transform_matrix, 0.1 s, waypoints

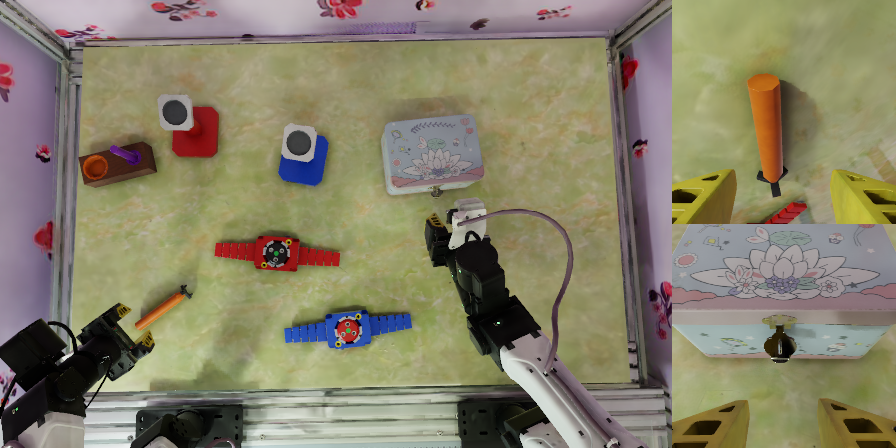R 387 -183 84, 78 10 -62, 12 -99 -2, 32. L 203 393 63, 36 -11 -93, 80 55 24, 46. Camera 307 20 862, 9 0 -100, -2 -100 0
right matrix: 0.614 0.118 0.781 0.387 0.060 -0.993 0.103 -0.183 0.787 -0.016 -0.617 0.084; gripper: 0.032
left matrix: -0.487 0.798 0.355 0.203 0.825 0.554 -0.113 0.393 -0.287 0.238 -0.928 0.063; gripper: 0.046

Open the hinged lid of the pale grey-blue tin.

right matrix: 0.611 0.129 0.781 0.389 0.069 -0.992 0.109 -0.182 0.789 -0.013 -0.614 0.087
left matrix: -0.483 0.800 0.355 0.202 0.830 0.547 -0.105 0.394 -0.279 0.244 -0.929 0.063; gripper: 0.045
